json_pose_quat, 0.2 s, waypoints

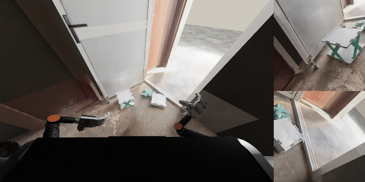R 562 -492 510, 70 14 -70, -14 99 5, 142, tips -102 -34 149, -164 -201 127, -135 -219 125, -105 -237 123. L 457 440 403, 88 27 -38, 26 -96 -7, 144, tips -104 35 147, -157 205 127, -127 221 126, -95 234 127. Base. Camera 130 -2 1156, 66 0 -75, 0 -100 -1
{"right": {"position": [0.562, -0.492, 0.510], "rotation": [0.384, -0.056, 0.920, 0.051], "gripper": 0.142, "thumb": [-0.102, -0.034, 0.149], "index": [-0.164, -0.201, 0.127], "middle": [-0.135, -0.219, 0.125], "ring": [-0.105, -0.237, 0.123]}, "left": {"position": [0.457, 0.440, 0.403], "rotation": [0.101, -0.827, -0.091, -0.546], "gripper": 0.144, "thumb": [-0.104, 0.035, 0.147], "index": [-0.157, 0.205, 0.127], "middle": [-0.127, 0.221, 0.126], "ring": [-0.095, 0.234, 0.127]}, "base": [0.000, 0.000, 0.000]}

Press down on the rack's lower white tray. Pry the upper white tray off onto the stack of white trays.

{"right": {"position": [0.562, -0.492, 0.509]}, "left": {"position": [0.457, 0.440, 0.402], "ring": [-0.095, 0.235, 0.127]}, "base": [0.009, 0.005, 0.002]}
